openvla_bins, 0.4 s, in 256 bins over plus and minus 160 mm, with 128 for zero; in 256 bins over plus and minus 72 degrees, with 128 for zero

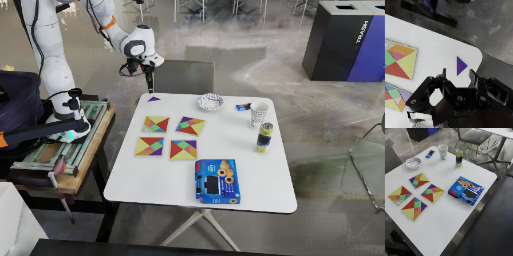R -232 -215 1527, -1 76 65, -21 -63 74, 61. Camera 920, 0 -76 -65

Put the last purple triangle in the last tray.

128 145 158 128 126 126 176
